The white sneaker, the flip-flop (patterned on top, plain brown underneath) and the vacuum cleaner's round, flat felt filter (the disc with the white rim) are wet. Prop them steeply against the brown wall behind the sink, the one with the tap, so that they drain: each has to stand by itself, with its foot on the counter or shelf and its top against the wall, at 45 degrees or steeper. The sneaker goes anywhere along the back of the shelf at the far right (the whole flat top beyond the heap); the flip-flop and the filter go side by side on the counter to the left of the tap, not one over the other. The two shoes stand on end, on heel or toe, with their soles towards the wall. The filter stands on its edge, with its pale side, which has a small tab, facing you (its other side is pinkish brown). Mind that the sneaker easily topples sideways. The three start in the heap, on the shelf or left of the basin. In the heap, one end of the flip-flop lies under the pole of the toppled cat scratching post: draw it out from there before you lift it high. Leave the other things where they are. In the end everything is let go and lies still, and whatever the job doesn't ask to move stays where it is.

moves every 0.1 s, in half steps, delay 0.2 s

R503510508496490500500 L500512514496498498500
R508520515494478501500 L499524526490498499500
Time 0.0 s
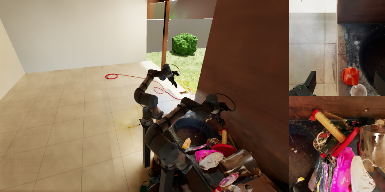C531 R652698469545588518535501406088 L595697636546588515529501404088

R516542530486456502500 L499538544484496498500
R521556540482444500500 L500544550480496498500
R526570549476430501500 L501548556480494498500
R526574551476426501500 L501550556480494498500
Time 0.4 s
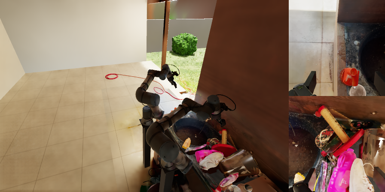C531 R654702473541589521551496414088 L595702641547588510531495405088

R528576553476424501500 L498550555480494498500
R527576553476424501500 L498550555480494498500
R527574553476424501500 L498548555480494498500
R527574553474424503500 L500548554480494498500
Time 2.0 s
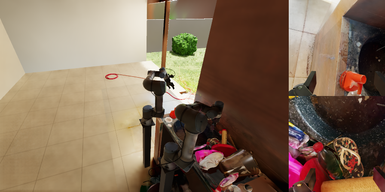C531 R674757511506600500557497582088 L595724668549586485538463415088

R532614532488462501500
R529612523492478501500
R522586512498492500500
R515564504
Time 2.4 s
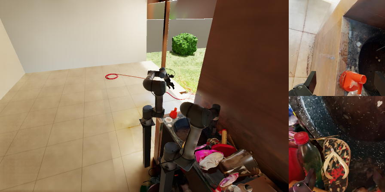C531 R680776519507599491526507596088 L595724668549586485538463415088

R508530499
R504514500
hold
hold
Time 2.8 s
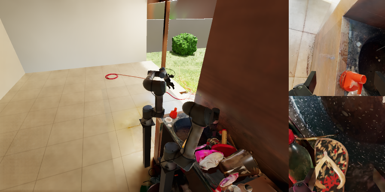C531 R682786520507599490523508597088 L595724668549586485538463415088

hold
R496508497500508500500
R491516495502516500500
R484530488504530500500
R480538486504538500500
R482548482504532500500
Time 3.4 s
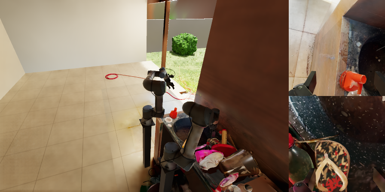C531 R682788519507599490530507595088 L595724668549586485538463415088

R486552484502520500500
R492548487502508502500
R497540490
R499530494
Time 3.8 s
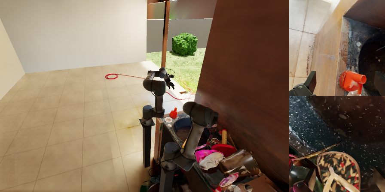C531 R679796516506599492546505589088 L595724668549586485538463415088

R499526494
R500514496
R500508498
hold
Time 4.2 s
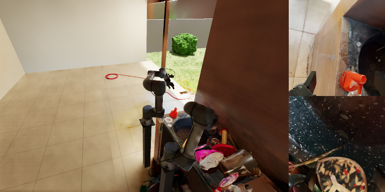C531 R679802515505600492547505588088 L595724668549586485538463415088

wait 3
R500506498
R500510496
R500508496
R500504498
hold
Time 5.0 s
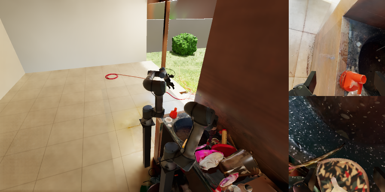C531 R679803515505600492547505588088 L595724668549586485538463415088

hold
hold
R498500500500500500460
R498500500500500500460
R498500500500500500460
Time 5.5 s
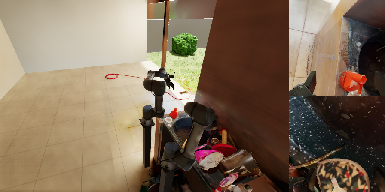C531 R679803515505600492547505588087 L595724668549586485538463415088

R500500502500500500460
R500500502500500500460
R500498502500500498460
R499488506 L486498514500496502500
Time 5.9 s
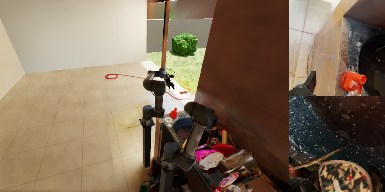C531 R678804515505600492547505588077 L595724668549586485538463415088

R497476510 L471496526500492504500
R477474523 L438490554503484506500
R458478533 L420486572503478508500
R440484537 L396482591503472510500
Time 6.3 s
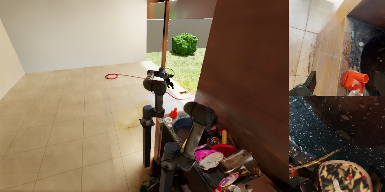C531 R678801516505599492547505588077 L592724671549586487541464417088

R440486535 L393480595503470512500
R438484540500502502490 L385480600503470512500
R437480544502506502490 L387480600503470512500
R432456558512526499490 L380482595503470512500
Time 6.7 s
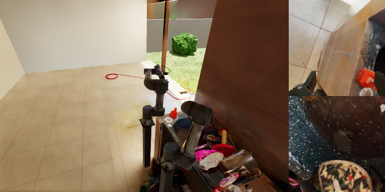C531 R668798523506599492547505588077 L574721687544589496557469424088

R432436571520544498490 L377486587504468514500
R434414584528562497490 L368488576504468514500
R436410586530566498490 L365490570504468514500
R444414591532570498490 L358492555503468512500
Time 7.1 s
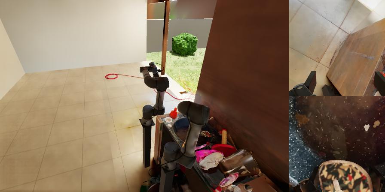C531 R656790534505600499562498578077 L552718704537593506573475437088

R455422594532568498490 L355494548506466513500
R470432600532568496490 L351498532506466513500
R478434605532568496490 L350502524506466513500
R491444610534570496490 L348506510503468512500
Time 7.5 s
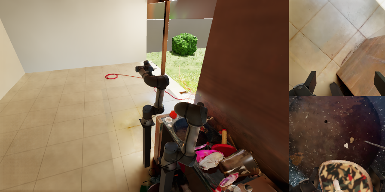C531 R646775550510598515589485543077 L526716714527595516587483453088

R499450611534570498490 L347508502503468512500
R508460616532570496490 L348508494503468512500
R512462617532570498490 L348510492504468514500
R514466619532570496490 L358508491503470512500
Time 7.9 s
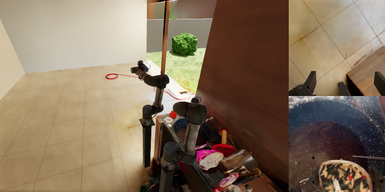C531 R644765570522593529598478496077 L498717716515596522596491472088

R518466617532568498490 L368508492503472512500
R516468619532568498490 L405508493503480508500
R518466619532570498490 L433508496501486506500
R515470609530566496490 L469504498500494502500
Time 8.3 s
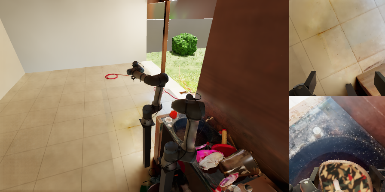C531 R647759592538586534585482451077 L472718714503596526600499490088

R514472601526560497490 L486502500
R511480573520544498490
R507484556514532500490
R505494524506514499490
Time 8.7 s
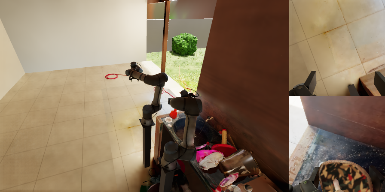C531 R650753611552580531558493419077 L466719714501596527600501495088

R501498512502506500490
hold
hold
hold
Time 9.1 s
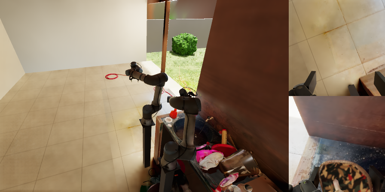C531 R650752616555578529550497413077 L466719714501596527600501495088

hold
R511504511506502497490
R524510519511506495490
R549520538523512487490
R566526548528516485490
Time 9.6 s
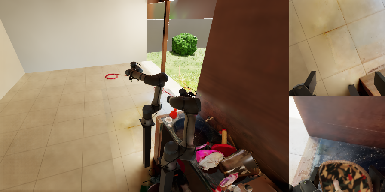C531 R651752617556577530549498413077 L466719714501596527600501494088

R582532563534520480490
R586534566536520480490
R586538566538522479490
R584540562536520482490
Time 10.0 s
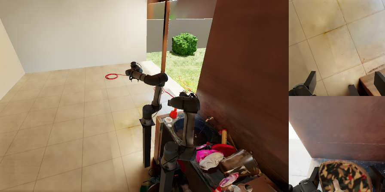C531 R663757627567565536540509409077 L466719714501596527600501494088

R568540546525514487490
R552542532515508492490
R534538514506504497490
R525534511
